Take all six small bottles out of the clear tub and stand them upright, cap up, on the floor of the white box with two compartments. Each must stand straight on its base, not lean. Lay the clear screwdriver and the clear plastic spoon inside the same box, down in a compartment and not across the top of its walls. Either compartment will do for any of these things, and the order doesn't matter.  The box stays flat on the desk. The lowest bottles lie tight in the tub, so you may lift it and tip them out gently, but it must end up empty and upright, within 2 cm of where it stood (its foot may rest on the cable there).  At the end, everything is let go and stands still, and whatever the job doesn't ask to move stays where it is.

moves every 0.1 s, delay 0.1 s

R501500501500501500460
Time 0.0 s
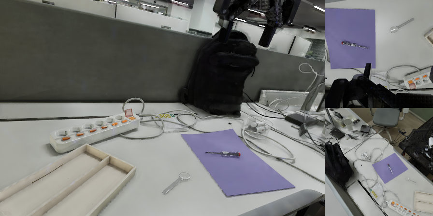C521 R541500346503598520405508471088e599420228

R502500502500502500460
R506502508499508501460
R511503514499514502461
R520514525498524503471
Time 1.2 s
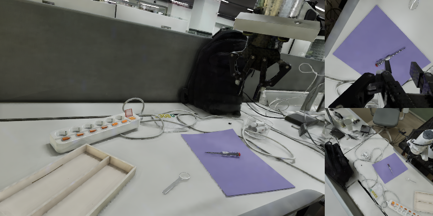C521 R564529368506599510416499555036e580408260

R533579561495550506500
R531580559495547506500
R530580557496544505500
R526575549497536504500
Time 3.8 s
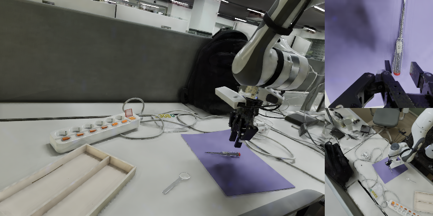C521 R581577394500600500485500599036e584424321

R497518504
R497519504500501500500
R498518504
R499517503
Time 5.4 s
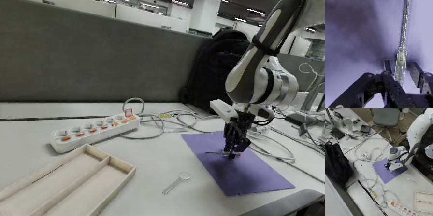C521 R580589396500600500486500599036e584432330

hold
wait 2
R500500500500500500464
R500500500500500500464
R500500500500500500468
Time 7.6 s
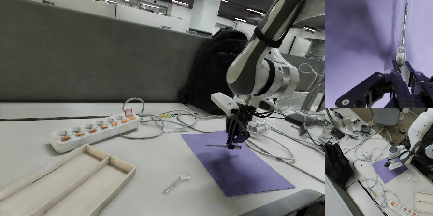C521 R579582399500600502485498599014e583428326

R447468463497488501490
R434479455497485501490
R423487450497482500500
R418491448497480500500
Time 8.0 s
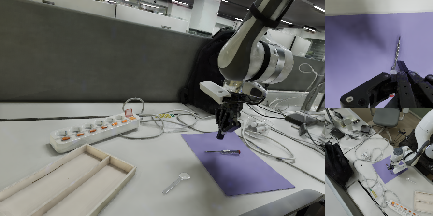C521 R563574393499600501473499596001e579422319

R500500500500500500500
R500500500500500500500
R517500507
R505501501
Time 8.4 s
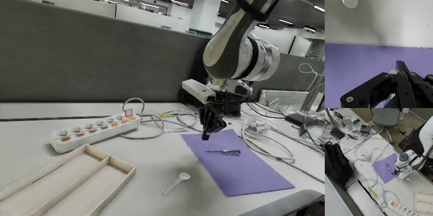C521 R553574388500600501467499594001e574421316

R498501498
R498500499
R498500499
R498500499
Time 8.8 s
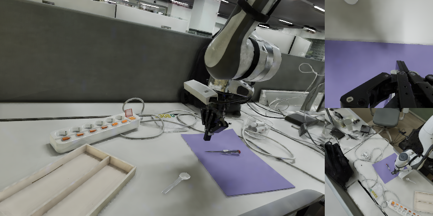C521 R553574389500600501466500594001e574421317

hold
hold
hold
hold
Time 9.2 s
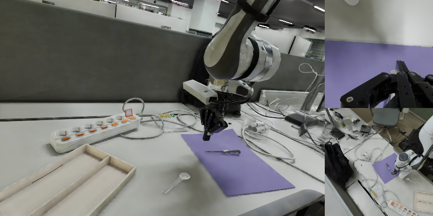C521 R553574388500600500465500594001e574421317

hold
hold
hold
hold
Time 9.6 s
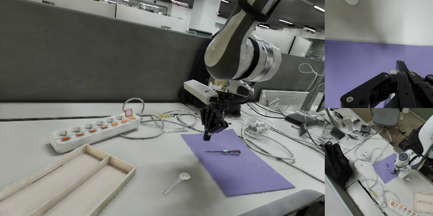C521 R553574388499600500466500594001e575421317

hold
hold
hold
R503500501500500500536
R506500501500500500536
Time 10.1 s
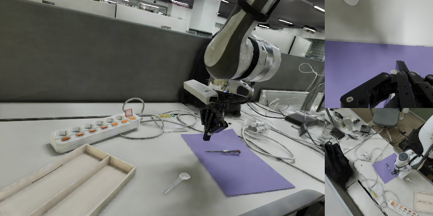C521 R553574388499600500466500594002e575421317

R522500506500501500533
R536500511500502500523
R555502517499503500514
R568504521499504500505
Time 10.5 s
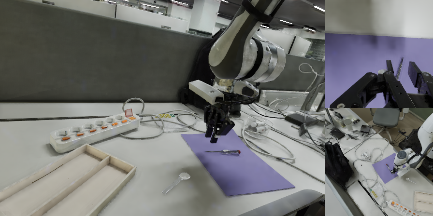C521 R557574389499600500466499594031e576421317

R567506522499504500500
R560509519498504500500
R539509513
R521508508
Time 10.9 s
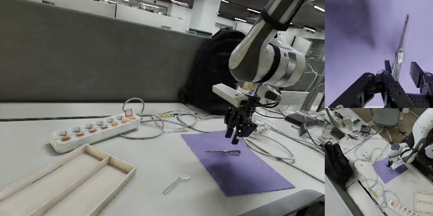C521 R579575396498600501471499596036e584423320

R507506504
R501503502
hold
hold
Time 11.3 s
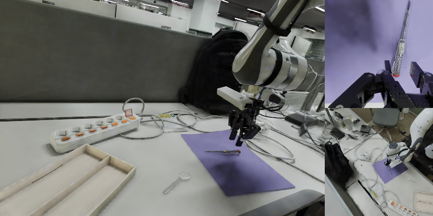C521 R582577398498600500472499596036e586425322

hold
hold
hold
hold
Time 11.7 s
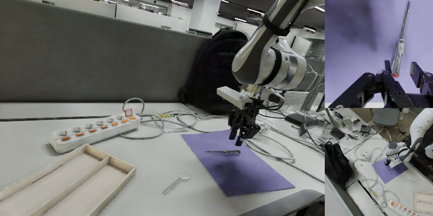C521 R582577398498600500472500596036e585425322

hold
hold
hold
hold
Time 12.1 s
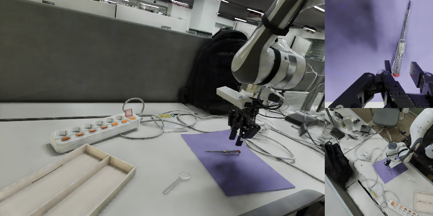C521 R582577398498600499471501596036e585425323

hold
R499502500
R499503501500501499500
R497509503500504499500
R496513505500506499500
R495516505500507499500
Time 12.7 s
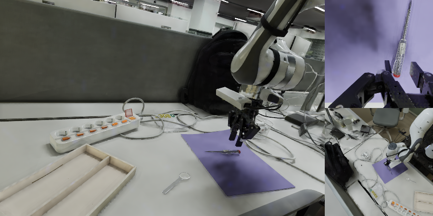C521 R582578398499600498472501596036e584426323

R496517506501506500500
R497518505501505500500
R499517505502503500500
R500513506503503500500
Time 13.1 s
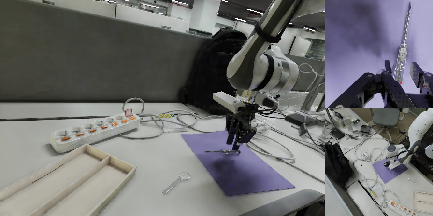C521 R581583398499600496476503597036e583429326

R499512506503502500500
R499510506503502500500
R499510505503502500500
R499508505503502500500
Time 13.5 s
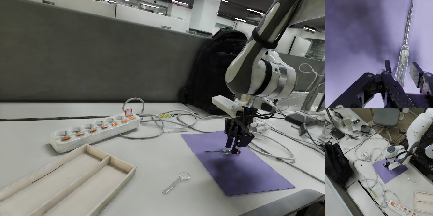C521 R581586398499600496477504597036e583431329

R499508505503502500500
R498507505503502500500
R498506505503502500500
R498506505503502500500
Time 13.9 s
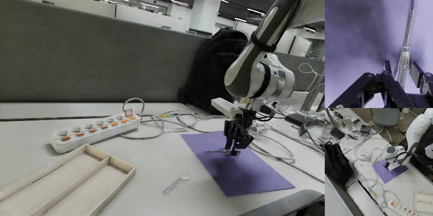C521 R581588398499600496477504597036e583432330

R499505505503502500500
R499504504503502500500
R499502504503502500500
R499501504503502500500
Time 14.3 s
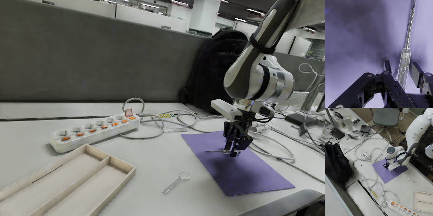C521 R581589398499600496477504597036e583433331

R499501504503502500500
R499501504503502500500
R499501503
hold
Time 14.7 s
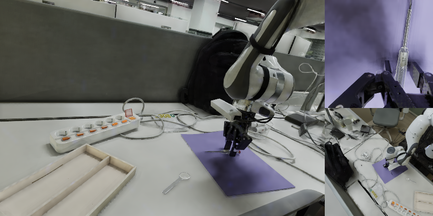C521 R581589399499600498478502597036e583433331

hold
hold
hold
R500499498
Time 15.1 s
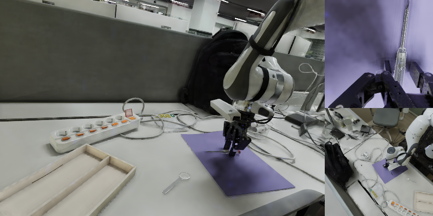C521 R581589399499600499479501598036e583433331

R500499498
R500499498
R500499498
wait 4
R500499500500499499464
R500499500500499499464
R500499500500500499468
R501499500500500499477
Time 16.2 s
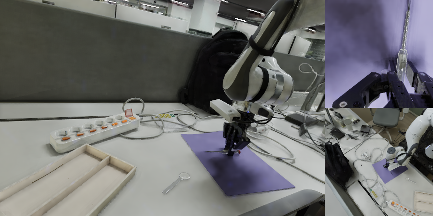C521 R580590399499600498478501598019e583433331

R502499500500500500486
R502498500500500500487
R502498500500500500487
R502499500
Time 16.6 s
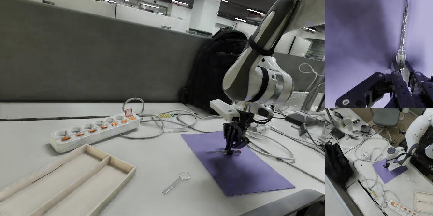C521 R581590399499600499478501598014e583433331

R501499499
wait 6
R500498500
R500495500
R500484500
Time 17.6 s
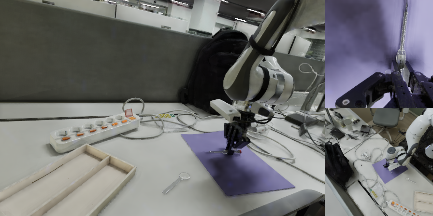C521 R581589399499600499479501598014e583433331

R499474500
R496462497499499500490
R492454493
R478457486498495500490
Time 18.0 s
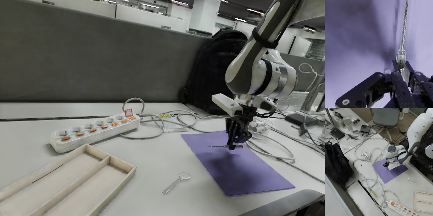C521 R581583400500600500478500598014e583429327

R465463480498492500490
R445477470498488500490
R430488464498485500490
R418495459498483500490
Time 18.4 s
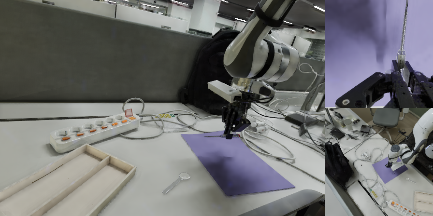C521 R571573396499600500470500595014e580422319

R413498457499482500490
R411499459499481500490
R411498461500481500490
R412498463501481500490
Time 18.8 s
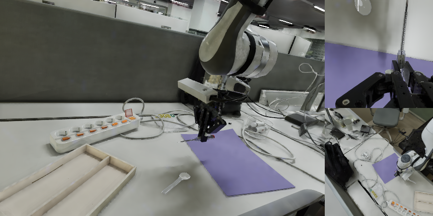C521 R545572383500600498452502588014e572420314

R412498463501481500490
R412499463501482501490
R411499464501482501490
R409500467500481501490
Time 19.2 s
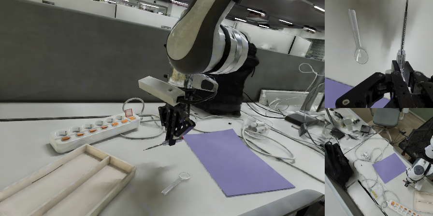C521 R518572369500600498435501576014e563420310

R407501469500481500490
R406504469499481500490
R405507469498482499490
R407509470498482499490
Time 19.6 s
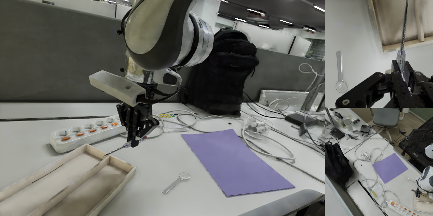C521 R492569357499600500420499561014e555421307

R410510472498483498490
R422512477498486498490
R433514482498488498490
R452518490498492498490
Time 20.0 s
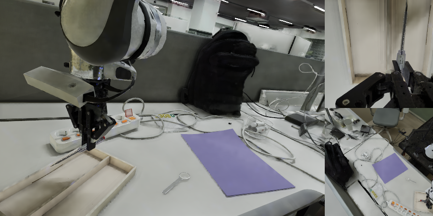C521 R468569347499600500411499545014e546426307

R467521495498495498490
R479521500498498498490
R486520502
R489516502
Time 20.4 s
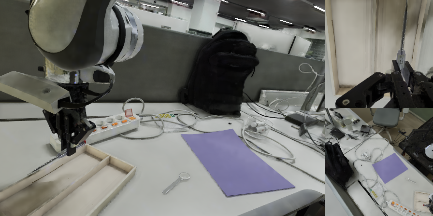C521 R460573344499600500408499540014e541430309

R491513502
R491510502
R491508502
R491508502
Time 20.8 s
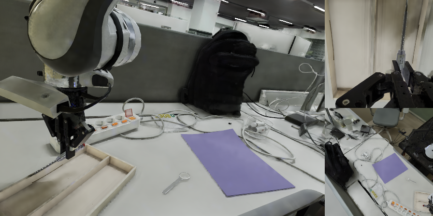C521 R460574344500600499408500539014e540432310

R492508502
R493507501
R495506501
R497503501
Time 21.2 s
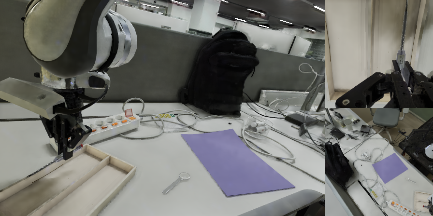C521 R458576344500600499408501540014e539433310

hold
hold
R502498500
R502498499
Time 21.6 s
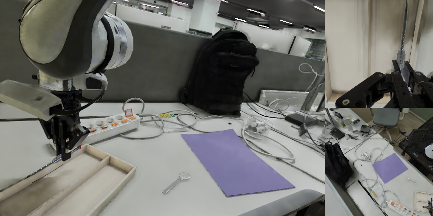C521 R457577345501600499408501540014e537434311

R502498499
R502498499
R502498498
R502498499
R502498499
R502498499
R502499498
R502500498
R502504498
R501508498
R500515498
R499522498
R497528498
R495532499
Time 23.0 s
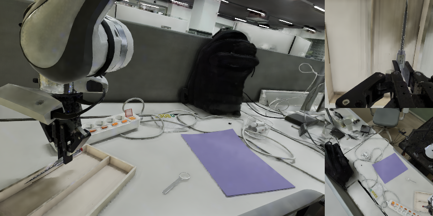C521 R458578344502600498408503540014e537435311

R493530501
R491527502501501503490
R490520504501501503490
R489515505501500503490
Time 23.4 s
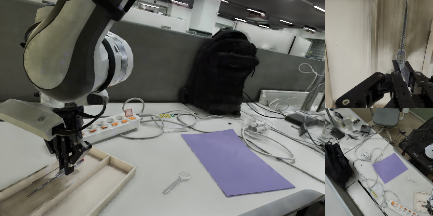C521 R460585342503600498409504540014e534438312

R489511505501500503490
R489509505501500503490
R489508505501500503490
R490508504501500503490
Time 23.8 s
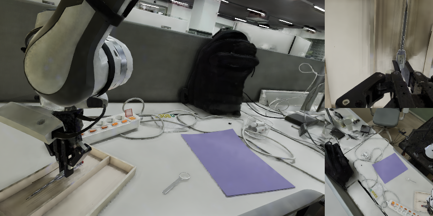C521 R460587343503600498409504541014e534439312

R490508504501500503514
R492508503501500502512
R494507502501500501512
R497504501
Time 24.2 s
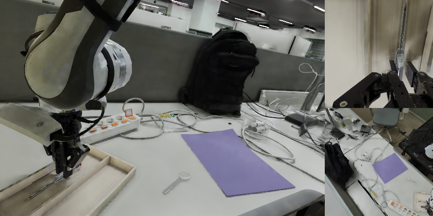C521 R458588343501600498409501540024e533440313

R498501501
hold
hold
R502499500
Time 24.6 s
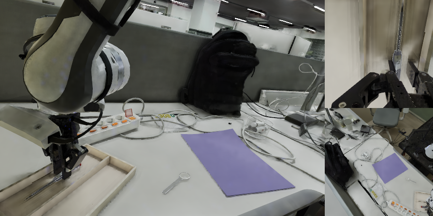C521 R457589344500600499409501540026e532441313

R502499499
R502499499
R502499499
R502495499
R502491499
R502477499
R502462499
R505456498499500500504
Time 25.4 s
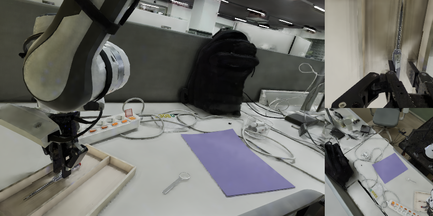C521 R456587345500600500409500540026e533441313

R511454495
R527466493497502499500
R542478492497503498500
R565488493496505498500
